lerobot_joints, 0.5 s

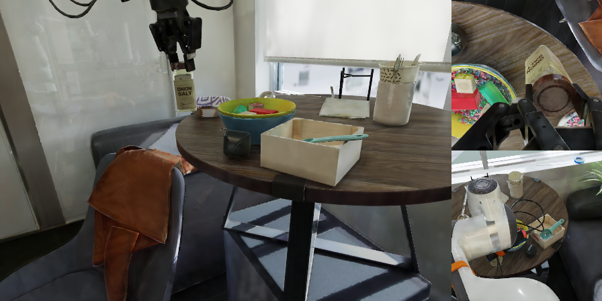R joints -34 -10 16 -113 5 112 -14, 528 -154 166, 14 -2 -99, 7 100 -1, 46. Camera 76 -607 215, 74 57 -37, 59 -80 -5
{"j1.pos": -34.4, "j2.pos": -10.1, "j3.pos": 16.4, "j4.pos": -113.2, "j5.pos": 4.9, "j6.pos": 112.3, "j7.pos": -14.1, "grip.pos": 52}

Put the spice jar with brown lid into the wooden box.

{"j1.pos": -34.5, "j2.pos": -9.7, "j3.pos": 16.2, "j4.pos": -110.8, "j5.pos": 4.4, "j6.pos": 108.8, "j7.pos": -13.6, "grip.pos": 6}
